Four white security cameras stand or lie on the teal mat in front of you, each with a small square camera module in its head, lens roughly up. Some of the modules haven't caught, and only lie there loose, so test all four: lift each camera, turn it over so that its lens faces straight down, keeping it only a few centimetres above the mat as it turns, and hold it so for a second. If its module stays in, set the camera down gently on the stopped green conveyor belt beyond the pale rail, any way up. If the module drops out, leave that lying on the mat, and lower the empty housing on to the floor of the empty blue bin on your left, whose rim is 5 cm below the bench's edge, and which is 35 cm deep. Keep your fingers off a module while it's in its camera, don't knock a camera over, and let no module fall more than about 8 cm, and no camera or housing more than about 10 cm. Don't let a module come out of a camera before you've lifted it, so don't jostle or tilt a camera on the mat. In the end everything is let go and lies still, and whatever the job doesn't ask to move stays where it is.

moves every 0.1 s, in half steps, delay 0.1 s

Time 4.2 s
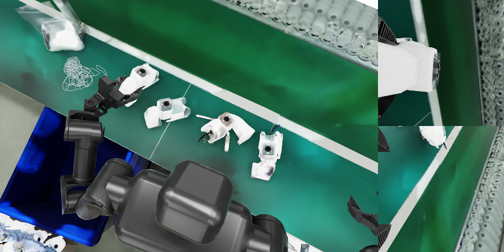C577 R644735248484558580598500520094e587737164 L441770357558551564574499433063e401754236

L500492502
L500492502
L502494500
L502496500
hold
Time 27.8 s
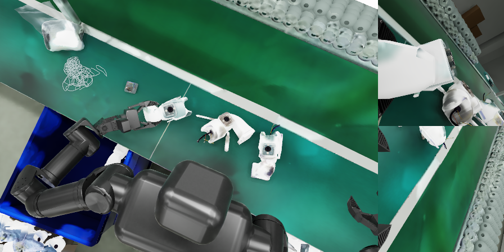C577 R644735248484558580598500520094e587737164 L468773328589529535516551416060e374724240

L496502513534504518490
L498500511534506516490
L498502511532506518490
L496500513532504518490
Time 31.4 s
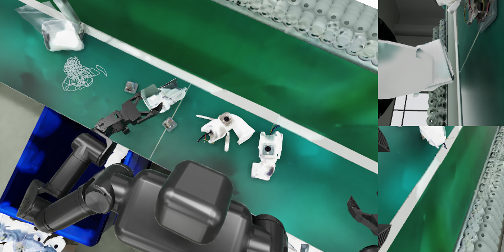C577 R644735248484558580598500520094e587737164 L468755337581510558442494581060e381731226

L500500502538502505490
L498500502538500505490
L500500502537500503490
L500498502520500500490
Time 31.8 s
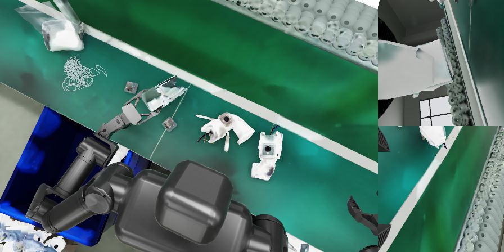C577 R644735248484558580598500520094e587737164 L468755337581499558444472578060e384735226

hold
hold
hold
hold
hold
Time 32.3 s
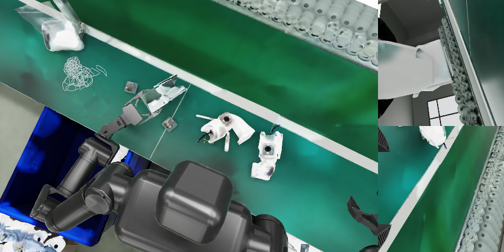C577 R644735248484558580598500520094e587737164 L468755337581497558444471577060e386737226

hold
hold
hold
hold
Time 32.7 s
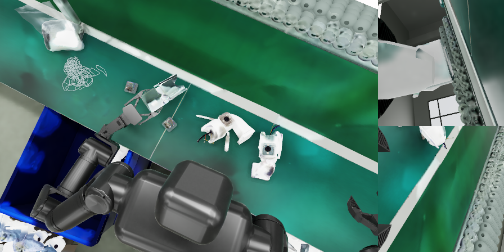C577 R644735248484558580598500520094e587737164 L468754337581497558443471577060e386737226

hold
hold
hold
hold
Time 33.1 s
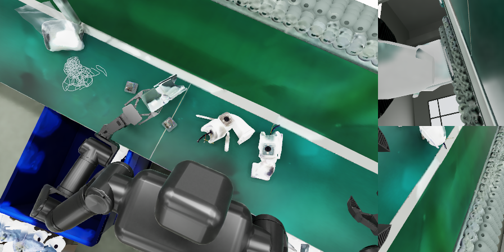C577 R644735248484558580598500520094e587737164 L468754338581497558443471577060e385736226

L500470500
L500440500
L502424498
L501426496
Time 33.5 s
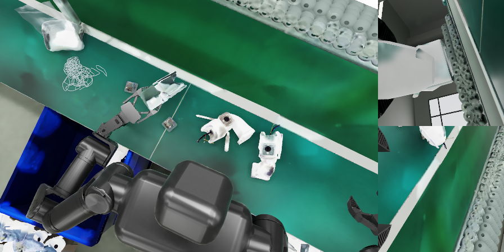C577 R644735248484558580598500520094e587737164 L467745338581496559443472577060e383733225

L501458496484502489490
L504486497465502476490
L504504497439504459490
L503500495424506446490
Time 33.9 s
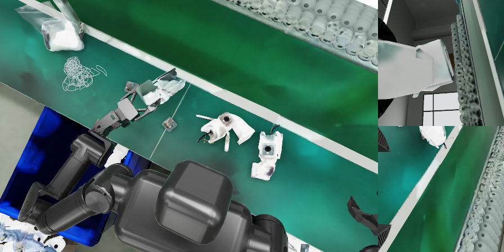C577 R644735248484558580598500520094e587737164 L467739338580496560440505580060e380728226

L505500493419506442490
L505500495417506443490
L503500495419506442490
L500502498419506442490
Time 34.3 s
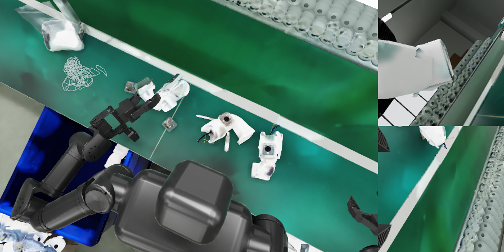C577 R644735248484558580598500520094e587737164 L468739338581496559463574556060e376724229

L500506498417506443490
L500504498417506443490
L500504498417506443490
L502506498417504441490
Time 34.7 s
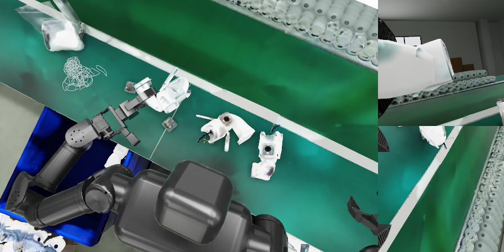C577 R644735248484558580598500520094e587737164 L467739338581497559506600498060e374721234

L503506495417504441490
L503506493417506441490
L503504493436506453490
L503504493453504466490
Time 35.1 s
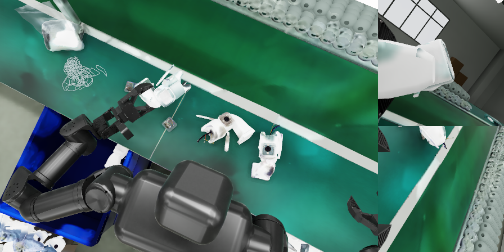C577 R644735248484558580598500520094e587737164 L467739338581497559543572446060e372717236

L475464485464504474490
L446426474471504477490
L431406473473500477490
L430408473471500479490
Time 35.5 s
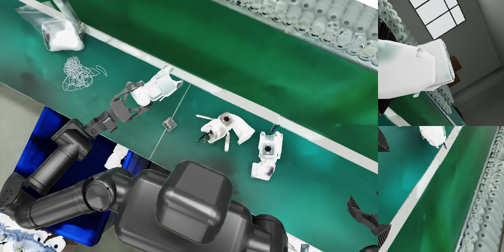C577 R644735248484558580598500520094e587737164 L458728335581497559553546429060e371712230

L462444483486500491490
L491482494
L503496495
L502496498
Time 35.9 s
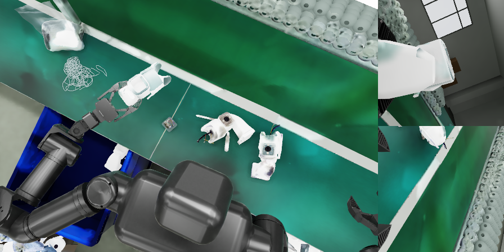C577 R644735248484558580598500520094e587737164 L453722333581498559555539426060e372705222

L502496498
L502496498
L502496498
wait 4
L473516509494492499490e502500491
L397560528475470497490e515492460
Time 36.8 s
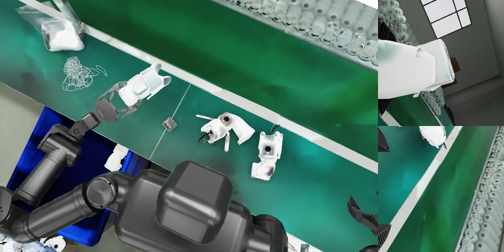C577 R644735248484558580598500520094e587737164 L448724334578499563559536428060e374704217

L293620534452442493490e530480425
L208664496439422490490e548466401
L309608480462450495490e532476437
L293608432460444494490e542470435
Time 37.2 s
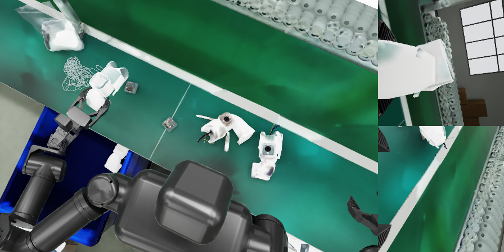C577 R644735248484558580598500520094e587737164 L403748333545520587587510452060e381699203

L223620365450422485490e565454414
L290594386462442493490e547464440
L339560373472452493490e544466455
L336548347473446489490e552464451
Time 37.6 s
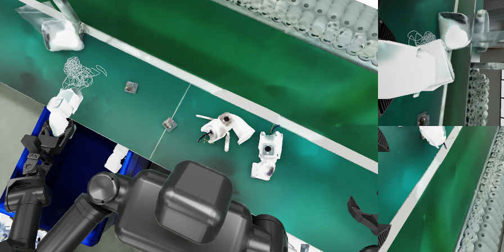C577 R644735248484558580598500520094e587737164 L360766307508542591600494494060e390693192

L353544351476452494490e547468458
L450510441491484498490e518486486
L494502489
hold
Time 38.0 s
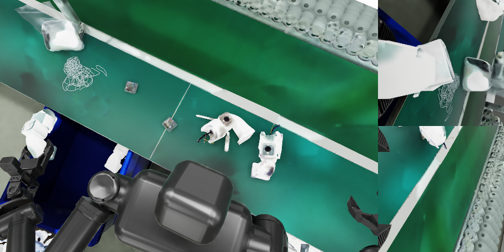C577 R644735248484558580598500520094e587737164 L347769294496548588599493508060e395690188

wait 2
L498512498500498498490e498508502
L493548497499492494490e491528508
L489600494495486487490e483558518
L497646494490484482490e477584529
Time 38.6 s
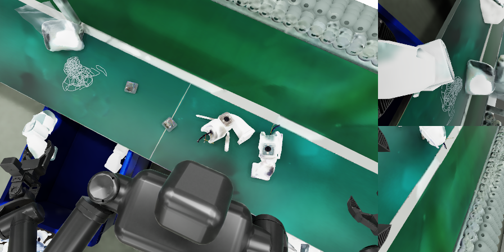C577 R644735248484558580598500520094e587737164 L346779294494550587598489513060e393696191

L507682497486482480490e475600541
L525706503482484481490e476612556
L543714510479488486490e479616571
L551706519476494490490e482610585
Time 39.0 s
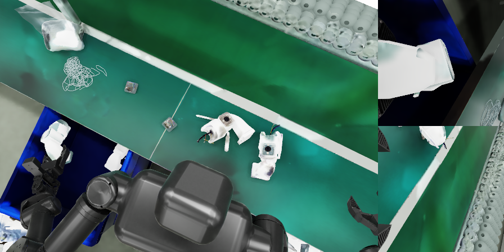C577 R644735248484558580598500520094e587737164 L349819293490561578594480528060e389715201

L550688525475500497490e486600594
L535658532474504505490e491586600
L517626537478508510490e496570596
L499594539480510514490e497554590
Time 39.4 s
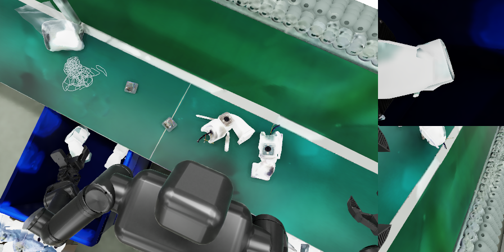C577 R644735248484558580598500520094e587737164 L356852298490574566595487529060e386733219

L485564536485508517490e499538578
L480538532489506516490e499524559
L484520521494504511490e501514536
L494508509e501506516
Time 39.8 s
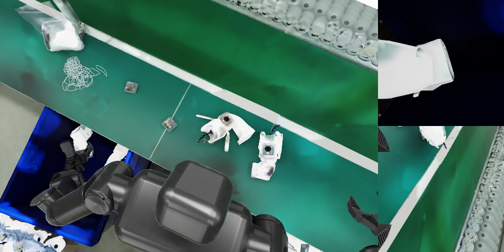C577 R644735248484558580598500520094e587737164 L353861304484578561597499526060e386739231

L498502500
hold
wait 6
L498510500
L496520503
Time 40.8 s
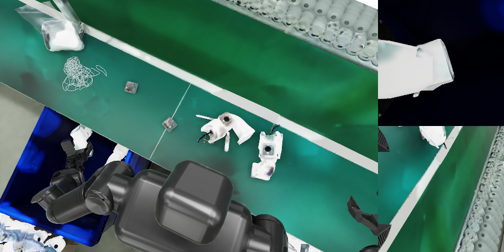C577 R644735248484558580598500520094e587737164 L352862304484578560597501525060e387740233

L500518502
L502514502
L502508500500500498535
L504504499500500498535
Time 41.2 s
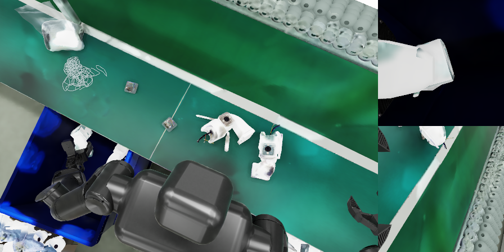C577 R644735248484558580598500520094e587737164 L352865305484578561597500525062e389743234

L502502498500500500531
L502502498500500500516
hold
L502504498
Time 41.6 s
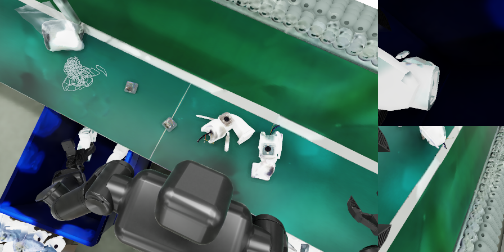C577 R644735248484558580598500520094e587737164 L352865305484578561597500525095e389743235

hold
hold
L502456498
L500408498
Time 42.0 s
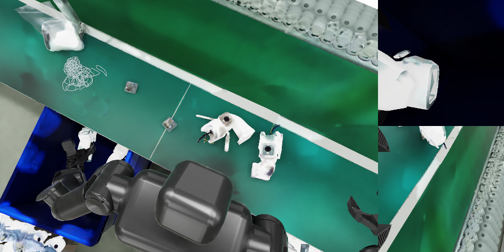C577 R644735248484558580598500520094e587737164 L352859305483578560597500526094e384736232

L498386500
L505390495
L505390495
L503390495
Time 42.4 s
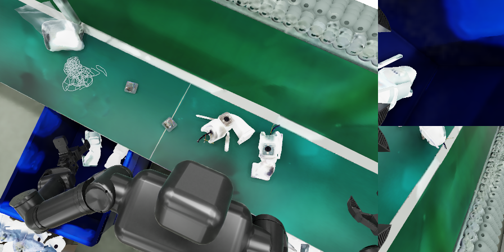C577 R644735248484558580598500520094e587737164 L352839305484578561597500526094e375718226

L502390498
L501390496
L502388500
L500388498
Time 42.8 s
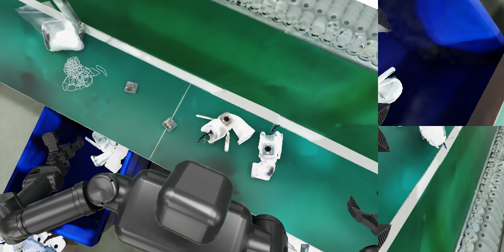C577 R644735248484558580598500520094e587737164 L352816305484578561597500525094e371697222

L500388498
L500386500
L502386502
L502388502
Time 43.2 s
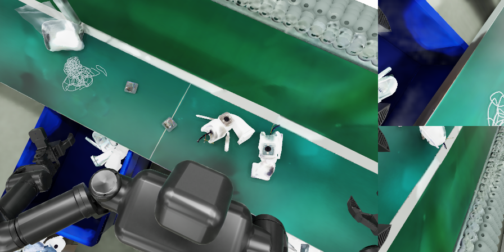C577 R644735248484558580598500520094e587737164 L352791305484578560597500526094e375676216

L502388502
L502388502
L502388502
L503388504
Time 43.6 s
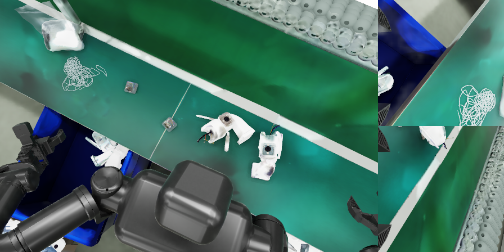C577 R644735248484558580598500520094e587737164 L352768305484578561597500526094e382661211

L503434504
L501480504
L506502499
L504500499
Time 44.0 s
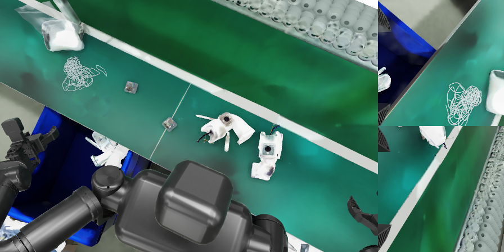C577 R644735248484558580598500520094e587737164 L352762305484578561597501525094e386655210

L504500499
hold
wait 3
R490504500502502500500
R478508500504504499500
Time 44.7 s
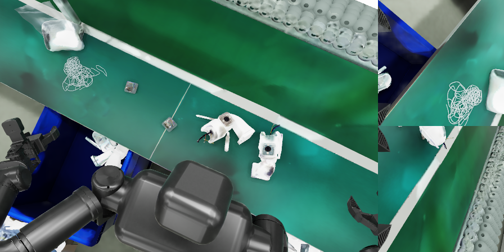C577 R643735248484558580598499520094e586737164 L352762305484578561597500525094e386655210

R474510501506506501500
R474508501506506501500e464498472
R472508501506504499500e465494468
R473512495502504498500
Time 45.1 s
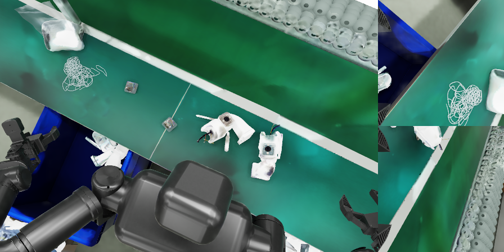C577 R637737248488554583599498516094e578740161 L352762305484578561597500525094e386655210

R471510499504504499500
R476508501504504501500
R476510501504506501500
R474510501504506499500
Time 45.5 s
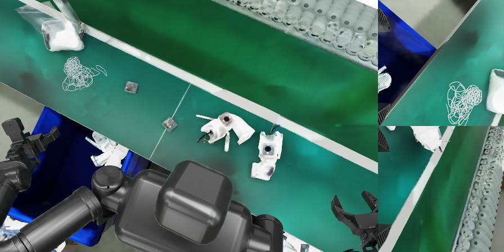C577 R633739248491552585599498512094e572742160 L352762305484578561597500525094e386655210

R472510503504504501500e460508492
R472510503506504501500e460506492
R472512501504504499500
R472512501504504499500
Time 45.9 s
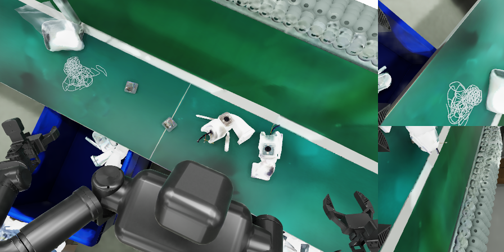C577 R627741249494548587600498509094e563744159 L352762305484578561597500525094e386655210

R472510503504504499500
R476510503504504499500
R474510503504504499500
R474512503504506501500e453496491
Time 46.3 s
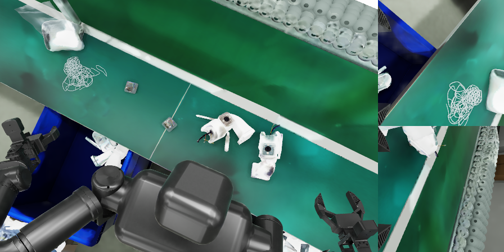C577 R622743249496546589600497505094e554746159 L352762305484578561597500525094e386655210

R472512503506506501500e452490485
R472514501
R472512503504504499500
R473510505506506499500
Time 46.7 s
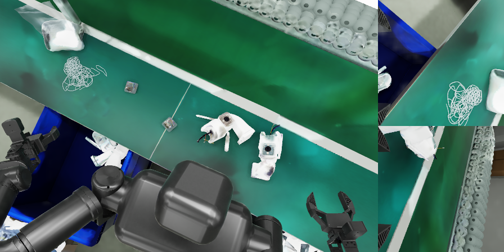C577 R616745250501541591600497501094e544742155 L352762305484578561597500525094e386655210

R472512503504504501500e462436442
R473516499502502502500
R473518499500504500500
R472516501502506502500e480420449
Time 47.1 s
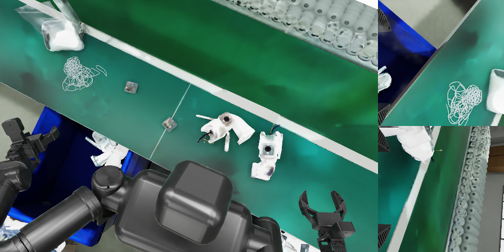C577 R612747251504538592600496497094e539734149 L352762305484578561597500525094e386655210

R468518502502504502500e485420454
R470520502502502502500
R470518504505502503500
R472516503504504501500e493444477
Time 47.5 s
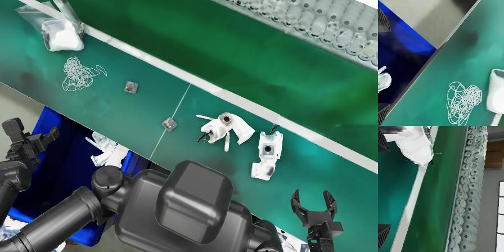C577 R607749252506535593600496494094e535721142 L352762305484578561597500525094e386655210

R472518501504506501500e495442476
R472516501
R474516503503504504500
R474512505504504501500
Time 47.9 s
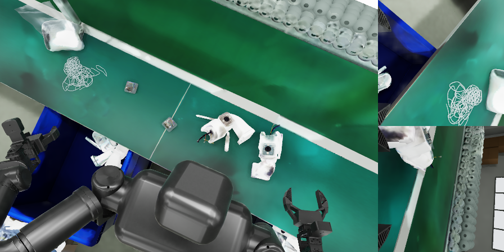C577 R602752253510532594600497491094e533713139 L352762305484578561597500525094e386655210

R473514505504504501500e500468490
R473516505504506501500e502470491
R470518504504504501500
R473516505504504501500
